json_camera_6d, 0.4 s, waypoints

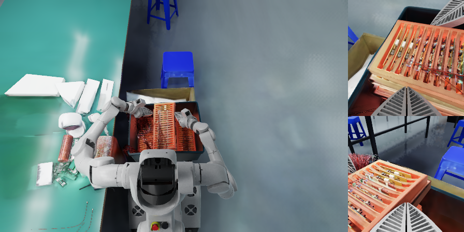R 15 -16 1489, -49 -31 81, 81 -51 29, 0. L -165 -20 1499, 60 16 79, 36 82 -44, 0. Camera 1203, 2 -48 -88
{"right": {"position": [0.015, -0.016, 1.489], "rotation": [-0.324, -0.800, -0.505, 0.809, -0.511, 0.290], "gripper": 0.000}, "left": {"position": [-0.165, -0.020, 1.499], "rotation": [0.718, -0.544, -0.434, 0.360, 0.824, -0.437], "gripper": 0.000}}

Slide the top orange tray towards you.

{"right": {"position": [0.010, -0.017, 1.489], "rotation": [-0.324, -0.800, -0.505, 0.810, -0.510, 0.289], "gripper": 0.000}, "left": {"position": [-0.158, -0.019, 1.499], "rotation": [0.718, -0.545, -0.432, 0.361, 0.823, -0.438], "gripper": 0.000}}
